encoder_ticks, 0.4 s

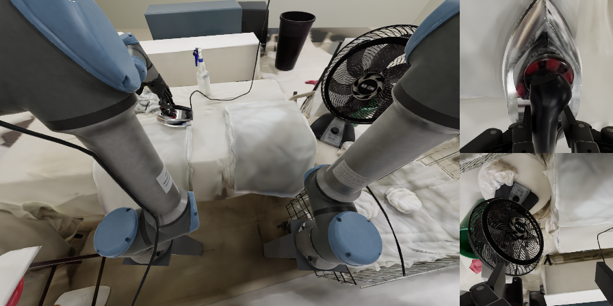R joints 1 -93 28 -23 -62 88, 261 -538 721, 47 3 -88, -3 100 2, 87. L joints -69 -104 -103 -64 78 -77, 582 322 153, 7 -20 -98, 99 13 4, 31. Camera -49 3 660, 57 3 -82, 3 -100 -1
2059,990,2362,1783,1344,3053,87,1259,869,880,1316,2935,1170,31

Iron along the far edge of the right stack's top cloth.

2059,990,2362,1783,1344,3053,88,1289,849,863,1320,2862,1209,0
